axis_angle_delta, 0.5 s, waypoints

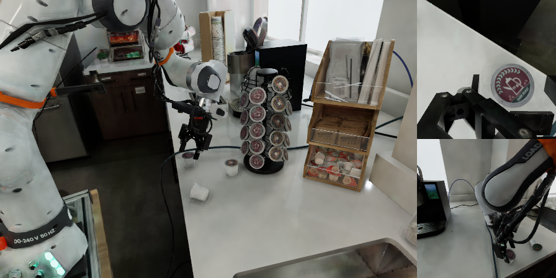R 434 220 48, -51 -16 -84, -31 95 0, 77. Camera 181 -559 551, 35 80 -48, 90 -44 -8

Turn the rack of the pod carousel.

position: 2.6 -1.4 18.1; rotation: 0.37 -0.30 0.88 25.9
